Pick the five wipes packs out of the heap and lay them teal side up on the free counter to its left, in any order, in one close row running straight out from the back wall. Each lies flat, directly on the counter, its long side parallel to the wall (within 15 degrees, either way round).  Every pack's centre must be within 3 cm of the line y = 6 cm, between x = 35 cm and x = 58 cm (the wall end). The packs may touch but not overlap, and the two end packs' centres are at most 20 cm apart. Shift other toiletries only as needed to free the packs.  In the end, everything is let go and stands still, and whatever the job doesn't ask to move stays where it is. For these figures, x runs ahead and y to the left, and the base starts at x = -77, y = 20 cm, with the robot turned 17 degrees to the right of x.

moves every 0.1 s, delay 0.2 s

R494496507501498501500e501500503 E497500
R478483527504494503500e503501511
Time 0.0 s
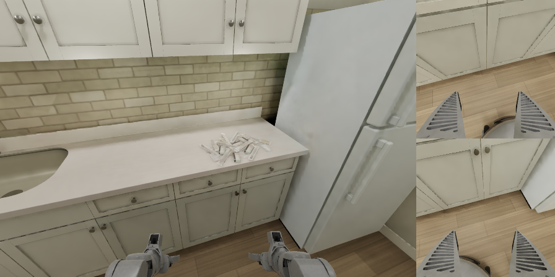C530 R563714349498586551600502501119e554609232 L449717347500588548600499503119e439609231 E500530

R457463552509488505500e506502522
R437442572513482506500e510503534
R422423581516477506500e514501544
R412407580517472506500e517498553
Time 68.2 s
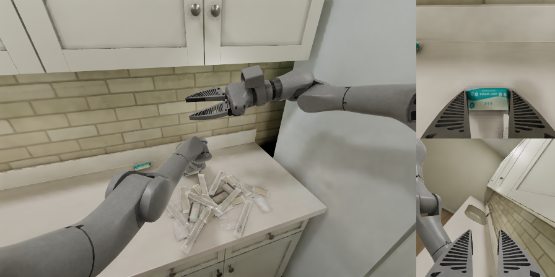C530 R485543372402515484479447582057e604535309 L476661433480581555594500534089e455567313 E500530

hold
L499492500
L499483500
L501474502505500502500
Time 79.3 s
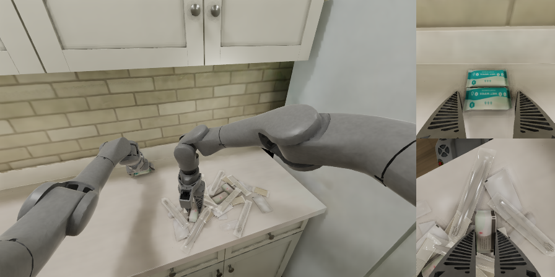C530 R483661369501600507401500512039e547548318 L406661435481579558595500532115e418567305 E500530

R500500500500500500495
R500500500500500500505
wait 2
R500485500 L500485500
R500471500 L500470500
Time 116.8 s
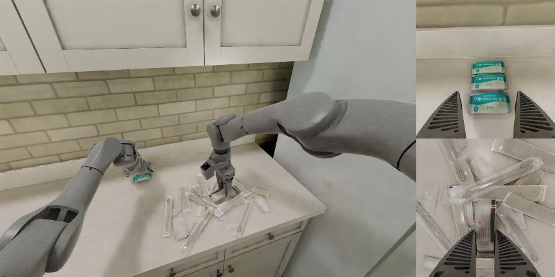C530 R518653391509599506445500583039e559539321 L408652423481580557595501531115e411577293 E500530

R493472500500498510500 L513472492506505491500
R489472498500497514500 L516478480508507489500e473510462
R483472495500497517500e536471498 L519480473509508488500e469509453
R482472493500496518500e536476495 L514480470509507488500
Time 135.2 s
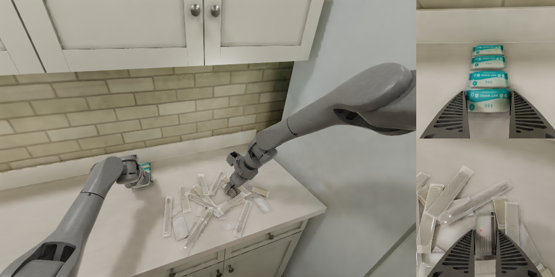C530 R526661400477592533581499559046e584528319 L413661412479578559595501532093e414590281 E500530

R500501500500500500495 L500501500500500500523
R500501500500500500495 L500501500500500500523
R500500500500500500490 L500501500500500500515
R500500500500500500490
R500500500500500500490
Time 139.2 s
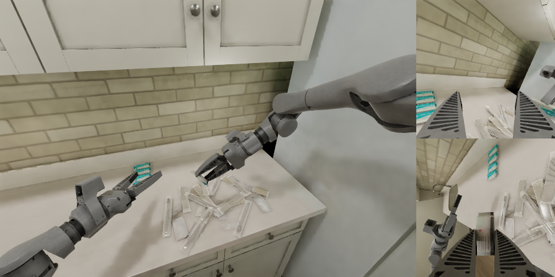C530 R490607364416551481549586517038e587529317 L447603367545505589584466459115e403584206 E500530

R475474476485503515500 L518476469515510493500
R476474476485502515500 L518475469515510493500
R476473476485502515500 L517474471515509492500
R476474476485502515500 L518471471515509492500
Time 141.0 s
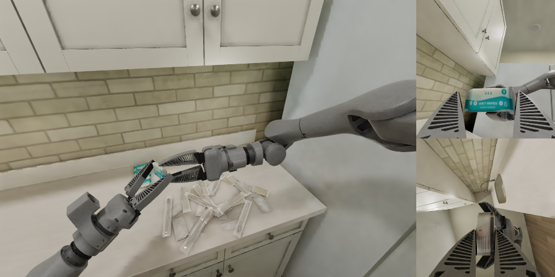C530 R466581342403503475509597478038e590537316 L468579346565459564560476424115e412593209 E500530

hold
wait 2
L500500500500500500495
L500500500500500500495
L500500500500500500490
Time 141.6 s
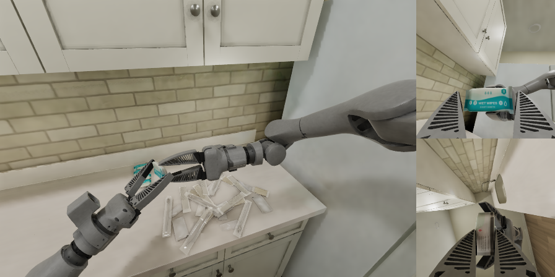C530 R466581343403503475509597478038e590537316 L468578346565459564560476424113e412593209 E500530

L500500500500500500490
L500500500500500500490
L500500500500500500490
L500500500500500500490
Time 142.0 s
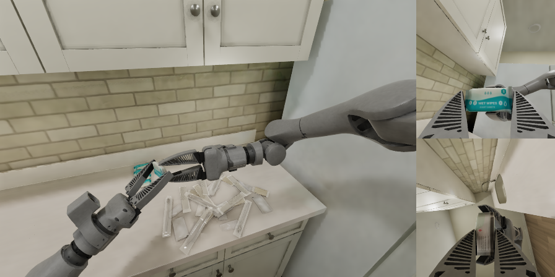C530 R466581343403503475509597478038e590537316 L468578346565459564560476424097e412593209 E500530

L500501500500500500490
L500501500500500500490
L500500500500500500495
L500500500500500500495
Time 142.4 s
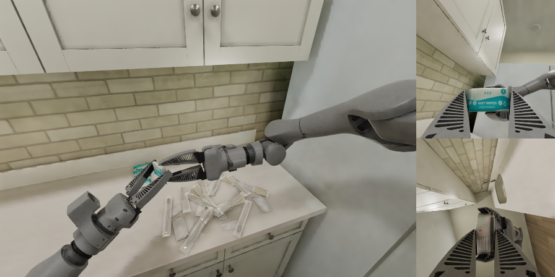C530 R466581343403503475508597478038e590537316 L468578346565459564560476424090e412593209 E500530

L500501500500500500495
L500501500500500500505
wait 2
R501500500500500500520
R501500500500500500520
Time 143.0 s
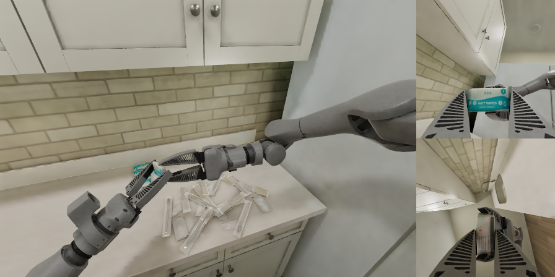C530 R466581343403503475509597478038e590537316 L468578346565459564560476424090e412593209 E500530

R500500500500500500513
hold
hold
hold
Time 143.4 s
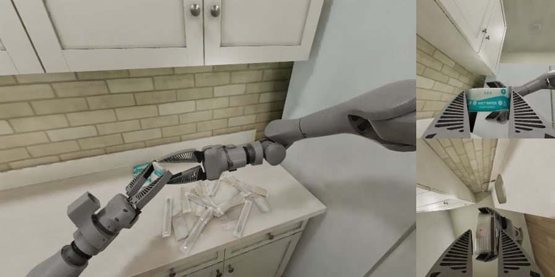C530 R466581343403503475509597478057e590536316 L468579346565459565560475424090e412593209 E500530

hold
R501499501 L499499500
R502499502 L499498499
R508494506 L495492496
R513489510 L490486493
R516485513 L488484491
R517484514 L488484490
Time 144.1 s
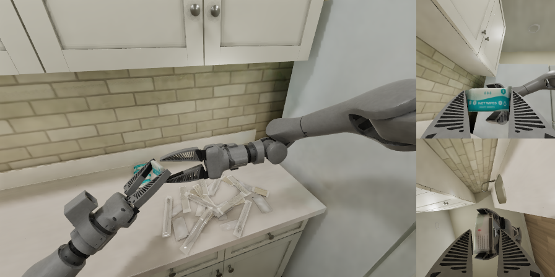C530 R469579345403503475509597478057e591536316 L466575345565459564561477424090e411591207 E500530

R511490509 L493491494
R503496503 L499499498
hold
hold
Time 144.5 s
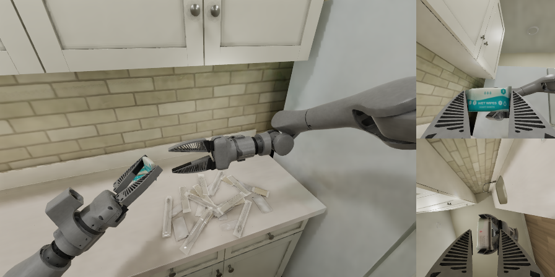C530 R473576348403503475509597478057e591535316 L463571342565459564560477424090e409588204 E500530

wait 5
L499501503e499500501
L497503510498499499500e499502503
L494507520495497498500e500504506
L493511529493495498500e501506508
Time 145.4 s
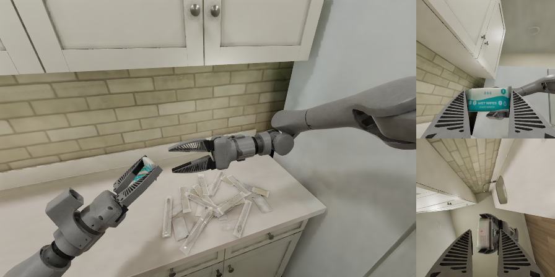C530 R473575348403503475509597478057e591535316 L462572344564459565561475425090e409589205 E500530

L491515537491494497500e501507512
L490520543489493497500e501509515
L489525547487492497500e501510517
L488531550485491498500e501510520
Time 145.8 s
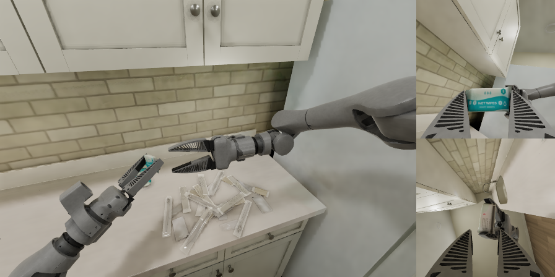C530 R473575348403503475509597478057e591535316 L459579358556467576566463434089e409591209 E500530

L488537551483491499500e502511522
L489541550482491500500e502511525
L490546549482490501500e502511527
L490549545481490502500e502510529
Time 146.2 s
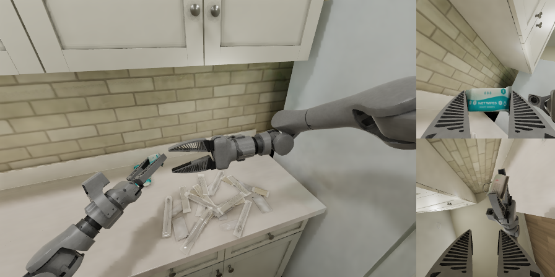C530 R473575348403503475509597478057e591535316 L454595378545487588573448455089e410595217 E500530

L489551540480490504500e502509530
L489551533481491506500e502508531
L487551527481491508500e502507531
L484549521481491510500e502505532
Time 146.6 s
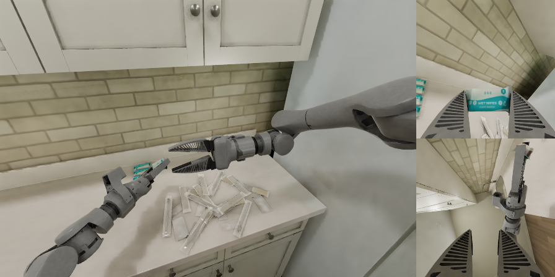C530 R473575348403503475509597478057e591535316 L449618394531516594580443483089e410598228 E500530

L482543515482492511500e502504531
L480538510484493513500e502503531
L477532506485493514500e502502530
L473525503486493515500e502500529
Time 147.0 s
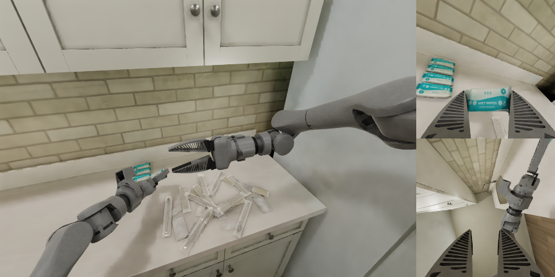C530 R473575348403503475509597478057e591535316 L442638399515544588589456507089e411600239 E500530

L472517500487493515500e502499528
L472511498489494514500e502499525
L473505498491495513500e501498522
L475502498493495513500e501498520
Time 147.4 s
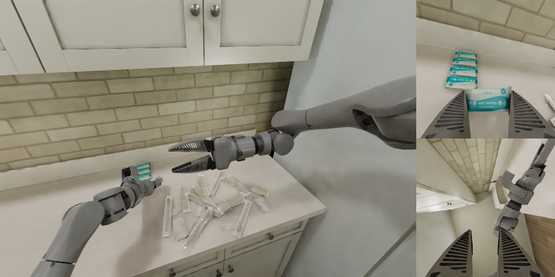C530 R473575348403503475509597478057e591535316 L430648397495562578595479523089e412600249 E500530

L478498498494496511500e501498517
L480496498495497509500e501498514
L485496500497498507500e501498511
L493497501499499504500e501499507
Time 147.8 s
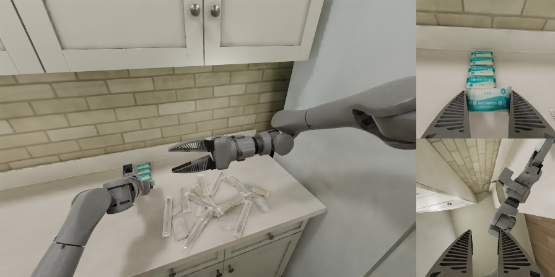C530 R473575348403503475509597478057e591535316 L420649395479567571595497530089e413600255 E500530

L496498501e500500503
L497498501
L498498502
L498499502
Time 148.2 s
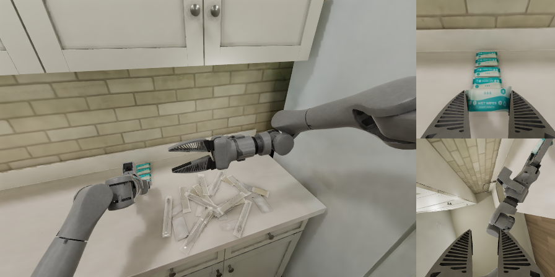C530 R473575348403503475509597478057e591535316 L419648395477567570595500531089e413599257 E500530

L498499502
L498499502
L499499501
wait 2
L500505502498500499500
L499510503496501498500
L500512504495501498500
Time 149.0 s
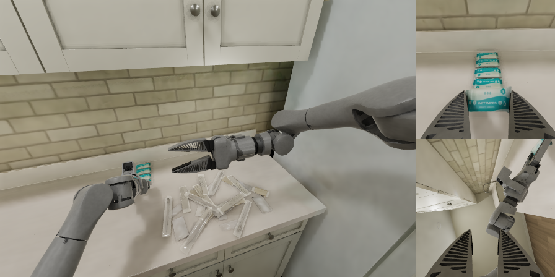C530 R473575348403503475509597478057e591535316 L418649396477568570595501531089e413599258 E500530

L500510504495501498500e505500512
L501509503496501498500
L502508503497501498500
L500508503497500499500
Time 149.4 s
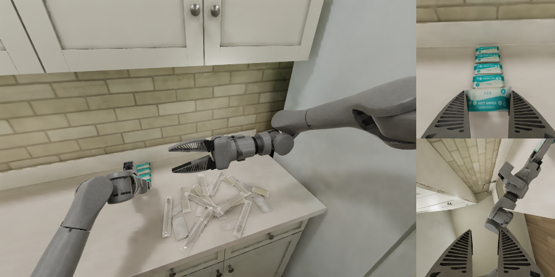C530 R473575348403503475509597478057e591535316 L418653397479573566595501530089e414598262 E500530

L500506502
L501506502
L501506502
L499504503
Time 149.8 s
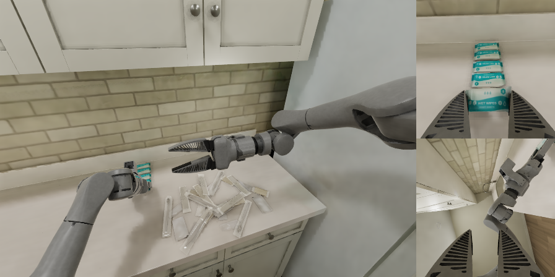C530 R473575348403503475509597478057e591535316 L418656397480575563595501530089e414598265 E500530

L499504503
L499504503
L499503503
L499502503
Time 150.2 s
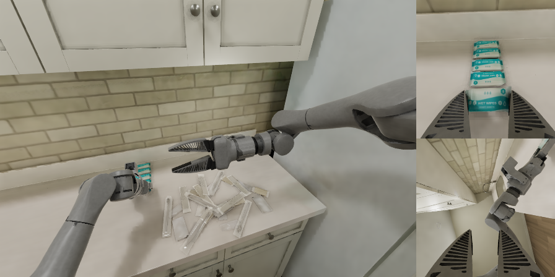C530 R473575348403503475509597478057e591535316 L417658398480575563595501530089e414598265 E500530

L500502502
L500502502
L500503502
L499502502
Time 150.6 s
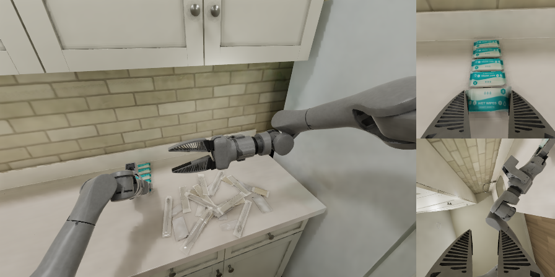C530 R473575348403503475509597478057e591535316 L417659399480575563595501530089e414597266 E500530

L499502502
L499502502
L500502502
L500502502
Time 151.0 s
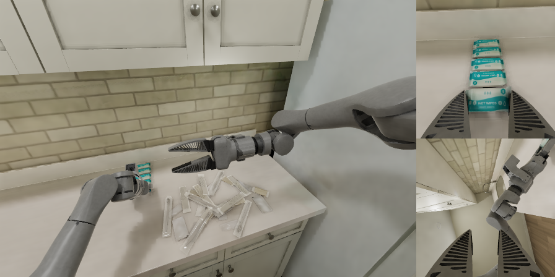C530 R473575348403503475509597478057e591535316 L417660399480575563595501530089e413597266 E500530

L500502502
L499502502
L499502502
L500501502
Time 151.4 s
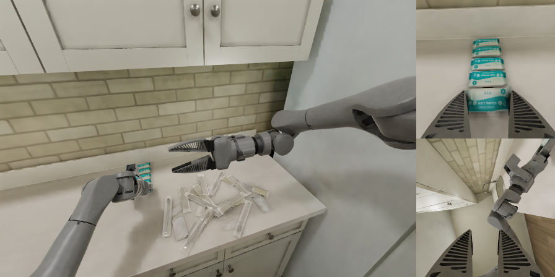C530 R473575348403503475509597478057e591535316 L417661400480575563595501530089e413597266 E500530

hold
hold
hold
L500501500499500499528
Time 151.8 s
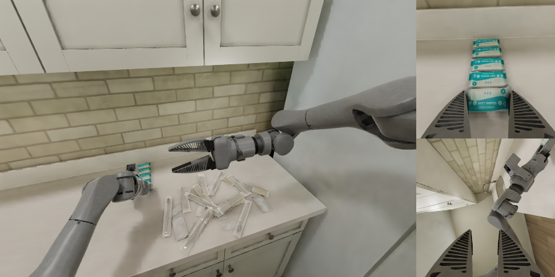C530 R473575348403503475509597478057e591535316 L417661400480574564595501530089e413597267 E500530

L500501500499500499528
L501500500500501500517
L502501499
hold
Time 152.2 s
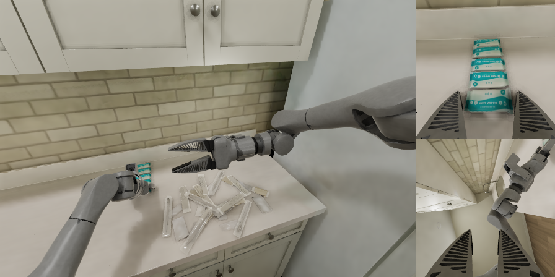C530 R473575348403503475509597478057e591535316 L416661401480575563595501530114e413597267 E500530

hold
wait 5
L501489498501499500500
L502478495503499501500
L506470484509500503500
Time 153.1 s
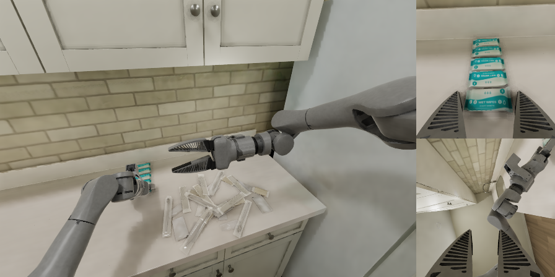C530 R473575348403503475509597478057e591535316 L417659400480574564595500530115e413597264 E500530

L509466475514500505500
L507465466516499506500
L509466461515498506500e505509436
L507483473508499503500e507506460
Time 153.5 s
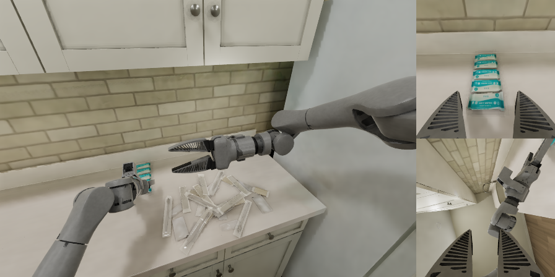C530 R473575348403503475509597478057e591535316 L420644393476560576595500530115e413600252 E500530

L506500488
L499502498
L497499500
L497499500
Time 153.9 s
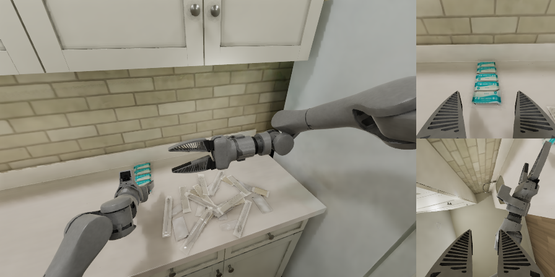C530 R473575348403503475509597478057e591535316 L422640387474554580595500531115e414602240 E500530

hold
hold
hold
L508504498500501500500e505502498
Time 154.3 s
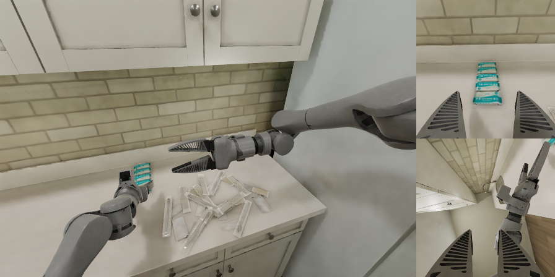C530 R473575348403503475509597478057e591535316 L421639387474554580595500531115e416603240 E500530

L528512493498504500500e517509495
L553522486495508499500e533515491
L566526480494510498500e544517489
L568523477493509497500e548515487
L558518478494507497500e543511490
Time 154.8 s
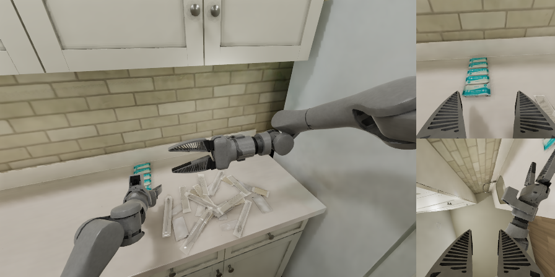C530 R473575348403503475509597478057e591535316 L438645383480557580597502522115e424606237 E500530

L538511485496504497500e529506493
L517506492498501498500e513502497
L505502497
hold
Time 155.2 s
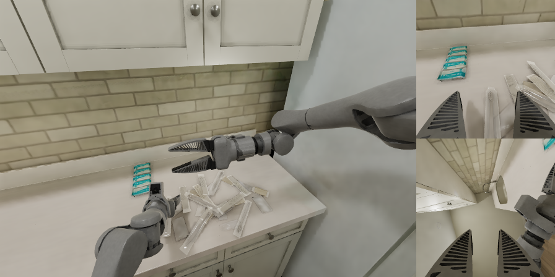C530 R473575348403503475509597478057e591535316 L454650377487561578599500516115e436609234 E500530

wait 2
L501505500499501500495
L502509500499501500495
L502511500500501500490
L503509501500501500490
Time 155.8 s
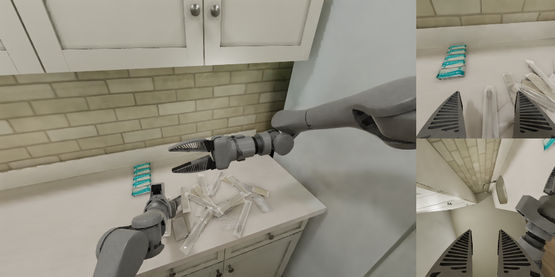C530 R473575348403503475509597478057e591535316 L454651376487562577599500516110e437609233 E500530

L501509500499501500490
L501506500500501500490
L500505501500500500490
L500507500500500500490
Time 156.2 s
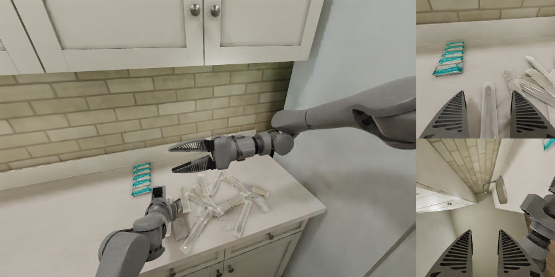C530 R473575348403503475509597478057e591535316 L454654376488562578599500515092e436609233 E500530

L501507500500500500490
L501506500500500500490
L500506500500501500490
L500505500500501500490
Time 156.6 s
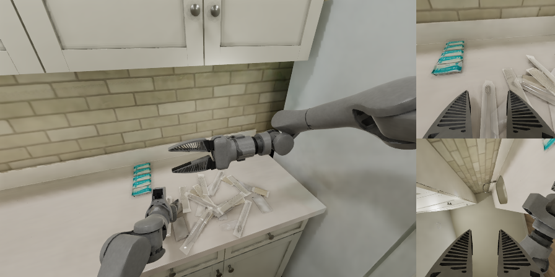C530 R473575348403503475509597478057e591535316 L454656376488562578599500515075e435609233 E500530

L500505500500500500490
L500505500500500500490
L500505500499500500490
L500504500499500500490
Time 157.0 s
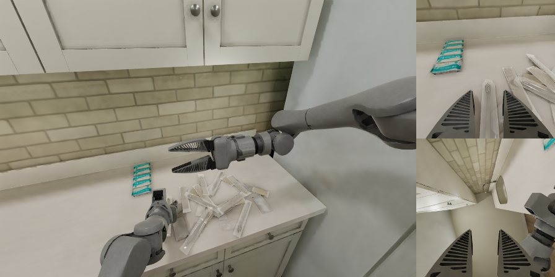C530 R473575348403503475509597478057e591535316 L454657376489562578599500515058e435609232 E500530

L500504500500500500493
L500503501
L500504500
L501504500
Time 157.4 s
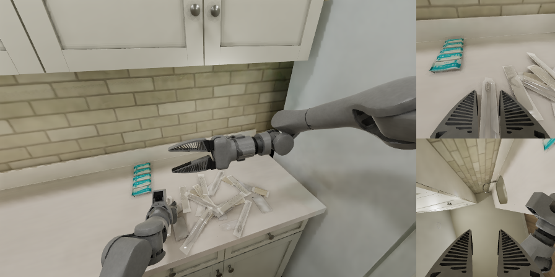C530 R473575348403503475509597478057e591535316 L454658376488562578599500515047e435609232 E500530

L501504500
L501504500
L500504500
L500504500
